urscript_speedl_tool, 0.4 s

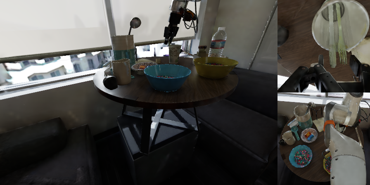R 195 70 825, -20 96 19, -68 1 -73, 48. Camera 202, -3 47 88, 100 6 0

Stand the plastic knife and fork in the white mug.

speedl(in_tool([0.000, 0.000, -0.001, 0.00, 0.00, 0.01]), a=5)
rq_move(254)
